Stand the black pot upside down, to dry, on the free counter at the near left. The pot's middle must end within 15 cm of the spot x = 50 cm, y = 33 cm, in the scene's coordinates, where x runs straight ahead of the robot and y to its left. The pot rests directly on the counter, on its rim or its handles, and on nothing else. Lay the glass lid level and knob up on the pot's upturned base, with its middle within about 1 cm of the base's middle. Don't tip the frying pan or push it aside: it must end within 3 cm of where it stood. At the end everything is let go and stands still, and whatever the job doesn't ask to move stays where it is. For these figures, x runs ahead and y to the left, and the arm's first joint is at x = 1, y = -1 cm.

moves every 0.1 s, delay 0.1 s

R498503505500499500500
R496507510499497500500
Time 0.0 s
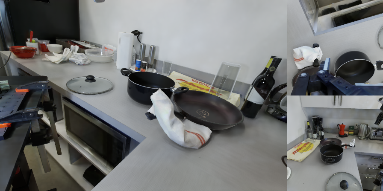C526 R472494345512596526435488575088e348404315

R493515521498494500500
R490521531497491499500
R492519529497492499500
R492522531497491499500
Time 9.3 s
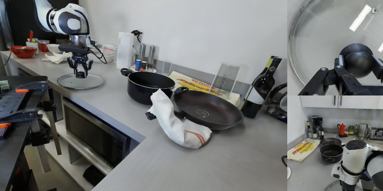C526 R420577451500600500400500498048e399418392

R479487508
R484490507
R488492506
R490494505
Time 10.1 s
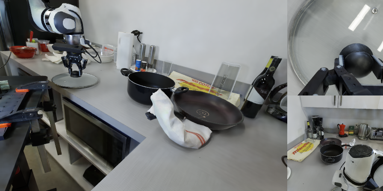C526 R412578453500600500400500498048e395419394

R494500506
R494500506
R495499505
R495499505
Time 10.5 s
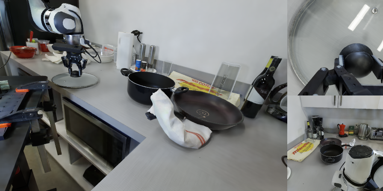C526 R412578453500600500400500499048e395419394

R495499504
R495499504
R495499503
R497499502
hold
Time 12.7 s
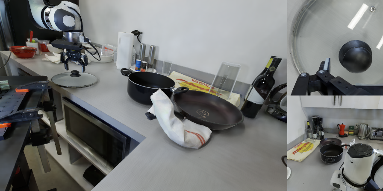C526 R411574456500600499400500501088e393417392

R536446480501490500500
R543456473501489500500
R545466470500488500500
R543475471500488500500
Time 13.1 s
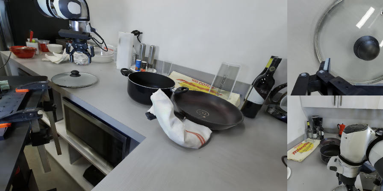C526 R422561454500600500400500494088e395409383

R528484478500490500500
R526486480500490500500
R527485481500489500500
R533482480501488500500
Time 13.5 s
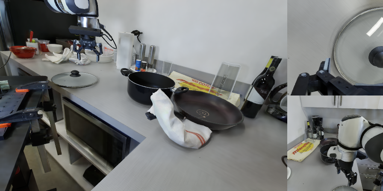C526 R434556448499600500401499485088e398407377

R527484483501491500500
R530483484501491500500
R531482485501490500500
R536481485501489500500
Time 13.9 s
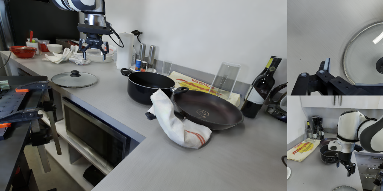C526 R444552443499600500403499477088e400405373

R528484488501491500500
R531485487501491500500
R533486486501490501500
R539486485501489501500
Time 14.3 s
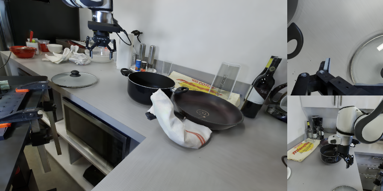C526 R454548440499600500405500469088e402405370

R531489488500492500500
R534492487500492500500
R535495487500491500500
R541496486501490500500
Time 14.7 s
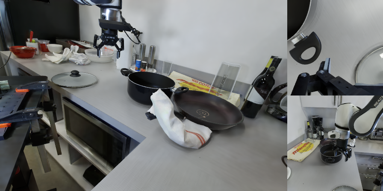C526 R464545436499600500408499461088e405405368

R533499489501492500500
R536503489500492500500
R538507489500492501500
R543509488500491501500
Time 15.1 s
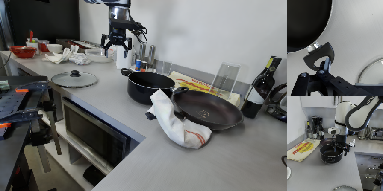C526 R474543431499600501411500455088e407405367

R536509491500493501500
R539509491500492500500
R540509491501492500500
R545509489501491500500
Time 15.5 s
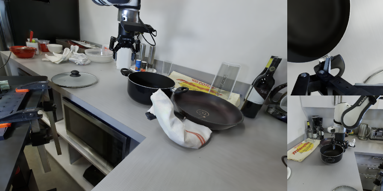C526 R485544427499600501414499449088e412408367

R537508491500493501500
R539509490500492501500
R541509491500491501500
R546509490501491500500
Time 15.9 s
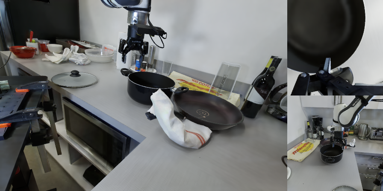C526 R495544423498600501418499443088e417411368

R538509492501493500500
R540509491501493500500
R541510490501492501500
R546509489501491501500
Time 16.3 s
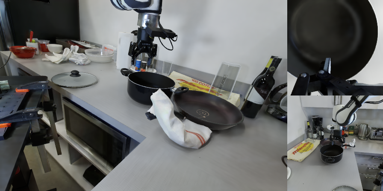C526 R506545419499600501422499437088e423414368

R538509492501493501500
R540510492501492501500
R542510493501492501500
R547510492501491500500
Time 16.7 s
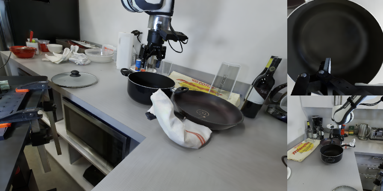C526 R517546415498600500427499432088e429418368

R538509494501493500500
R540510493501492500500
R542511492501492501500
R548510490501491501500
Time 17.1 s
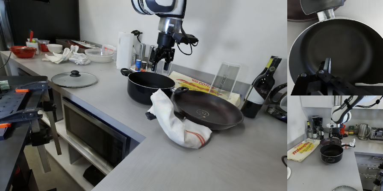C526 R528547411498600500432499427088e434424367

R540510493502493500500
R543511492502492500500
R545511491501492500500
R547510491501491500500
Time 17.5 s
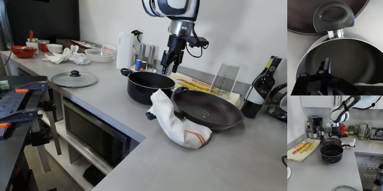C526 R538547408497600501437499422088e440430367

R542510492501493500500
R538511493501493500500
R534511494501494500500
R532510495501494500500
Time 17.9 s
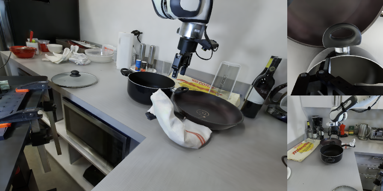C526 R548548405497600501442499419088e446438366

R529509495501495499500
R526508495500496499500
R522508496500497499500
R520507496500497499500
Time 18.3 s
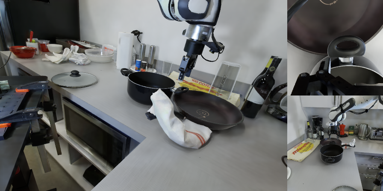C526 R554549403496600502445499416088e449444365

R519507496500497499500
R518507495500497499500
R518507494500497499500
R515507495
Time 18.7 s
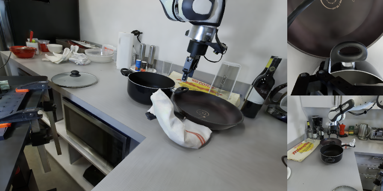C526 R557549403496600502447499415088e451448365

R512507496
R510507496
R508506497
R507506496
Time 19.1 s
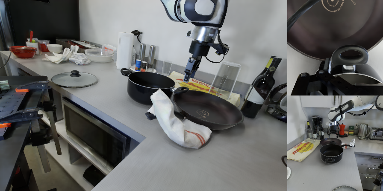C526 R558549403496600502447499415088e452451365

R507506496
R506505496
R505504497
R503502499
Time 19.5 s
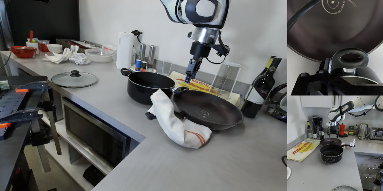C526 R560551402497600502448500415088e453452364

hold
hold
R499499501
hold
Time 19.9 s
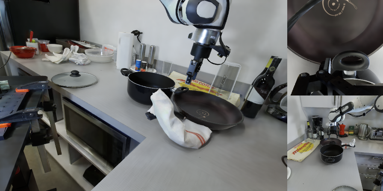C526 R561551402497600502448500414088e453453364

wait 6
R499505500
R500510500
R501523501500499500500
R502534501500498500500
R503542502
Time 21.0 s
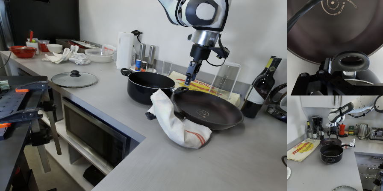C526 R560554401496600501449499414088e453454364

R506543503
R509532504501499497500
R507523507501499496500
R502516509501499497500
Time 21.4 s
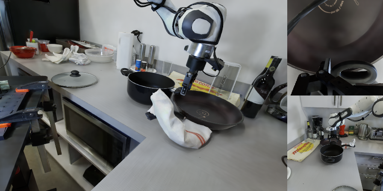C526 R558564401494600501450497414088e455460364

R498510512501499497500
R494506513501500497500
R494504510501500497500
R492503508
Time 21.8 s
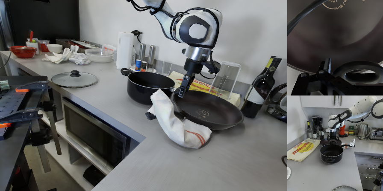C526 R557568404495600501451498413088e455461365

R491501506
R490499505
R490497505
R490496505
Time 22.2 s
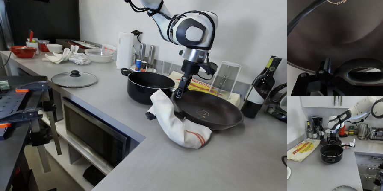C526 R556570405495600501452498412088e454461366

R490496505501502498500
R491496504501503498500
R493496503500503498500
R494496502500503498500
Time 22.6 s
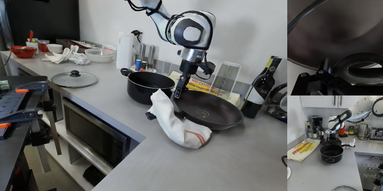C526 R554570406495600501452499412088e454459367

R496495501500503498500
R497496500500503498500
R497496500500503498500
R496497500
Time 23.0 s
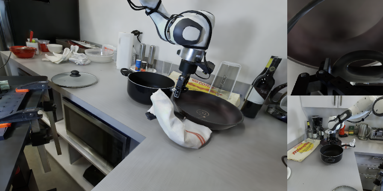C526 R554569407496600501451499413088e453458367

R494499499
R494501499
R496503498
R498503498
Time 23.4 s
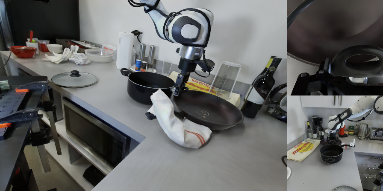C526 R553568407497600501450500413088e453455367

R501503498
R501502499
R502501499
R502501499
R502501499
R502501499
R502501499
R502501499
R502501499
R502501499
R501501499
R501501500
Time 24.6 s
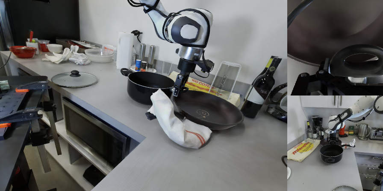C526 R553568407497600501450499413088e452455367

hold
hold
R501501501501500500460
R501501501501500500460
R501501501501500500460
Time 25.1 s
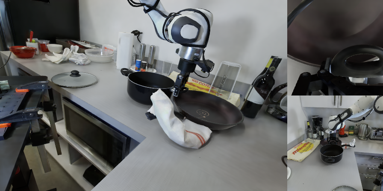C526 R553568407497600501450499414085e452455367

R501502501501500500460
R501501501501500500460
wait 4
R497495503501500501490
R494489505502500502490
R485472510503499504490
R476455515504499507490
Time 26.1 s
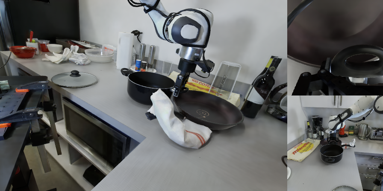C526 R553568406497600501450499414085e452454366

R465438522506499509490
R456424526507500511490
R461435521506500509490
R455435520506500510490
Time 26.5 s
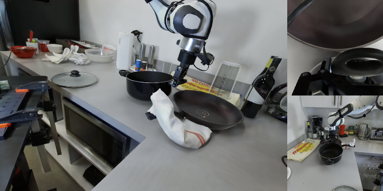C526 R548558411491599505450500413085e451449366

R449436519506500511490
R444431519506501511490
R453443513504501508490
R452439512503502507490
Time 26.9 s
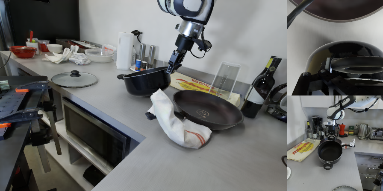C526 R540544418483598510450500413085e447441365

R452433509502503506490
R448424509502505505490
R456436505501505504490
R456435502500506502490
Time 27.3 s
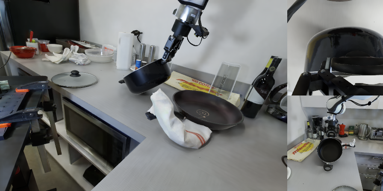C526 R533530421480597513449501414085e442432363

R454435500498507501490
R453442496495510498490
R452447492493513495490
R454457485490516491490
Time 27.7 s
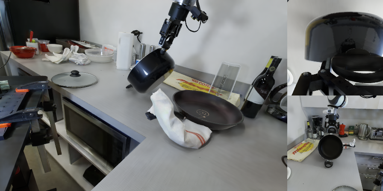C526 R526517422481597513444500417084e435422362

R458466477487518487490
R462473472486518485490
R464476472487517485490
R468478475489514487490
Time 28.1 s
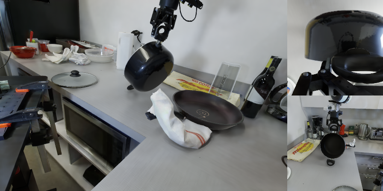C526 R519511420491600503432496427084e425413361

R472478477491512488490
R476480478492510490490
R479482480493509490490
R481483481494508491490
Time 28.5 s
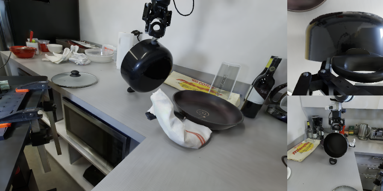C526 R514509416499600495424496435084e417407359

R483483483495507491490
R484483484495506492490
R484483484495506491490
R486483486496505493490
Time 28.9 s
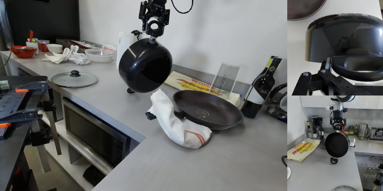C526 R512509413503599490420496440084e414405359

R487484489498503494490
R488484490499502495490
R490485491499502495490
R490485491499502495490
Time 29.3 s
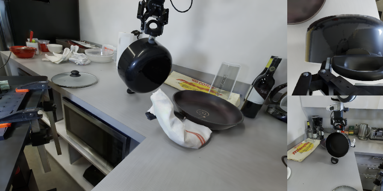C526 R511508412505599488419497442084e413405358

R490485492499501495490
R490485493500501496490
R491486494
R494488496
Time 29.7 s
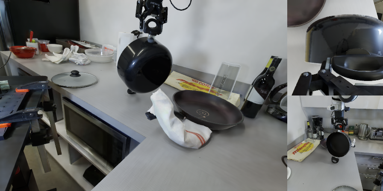C526 R510507411507599486418498443084e410403357

R497492498
R500496500
R502500501
R503503502
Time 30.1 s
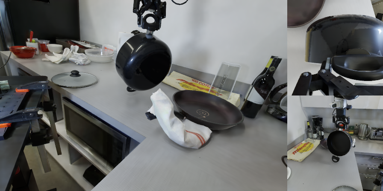C526 R508504410509599487418500443084e407401355

R504503502
R504503502
R504502502
R504502502
R504502502
R504501502
R503500502
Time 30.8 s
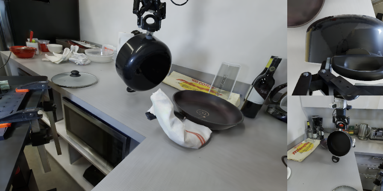C526 R508505410509599487418500443084e407402356

R503499502
R503498502
R501499501
hold
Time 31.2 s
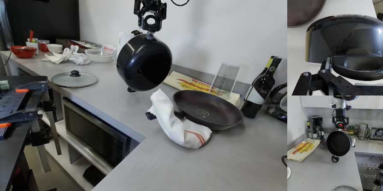C526 R509505410509599487418500443084e408402356

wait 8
R497501500498500500490
R496503502497500499490
R494506506494500496490
R492509510491500494490
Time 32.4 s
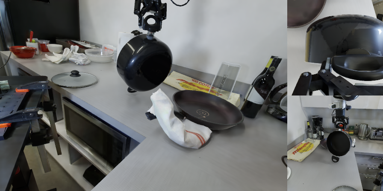C526 R509505410509599486418500443084e408402356

R489510514490500493490
R487509516490500493490
R485505516490500493490
R485505516491501494490
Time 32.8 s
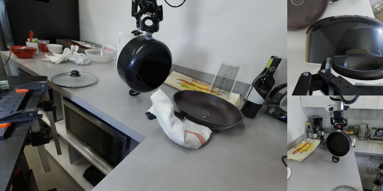C526 R507506414516596477419500442084e408403359

R485505517491501494490
R486505517490501494490
R486505517490501494490
R487505518489501494490
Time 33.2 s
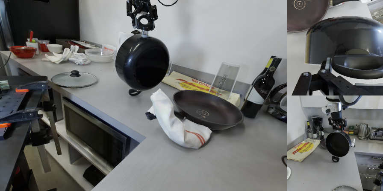C526 R503505419523592469419501442084e406403362

R487505519489501494490
R487505519489501494490
R485505521489501494490
R484505523490500494490
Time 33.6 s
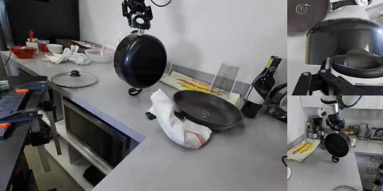C526 R499505425529587460418501442084e406404366

R481505528491500495490
R478505532492500496490
R476505536493500497490
R475505538494500497490
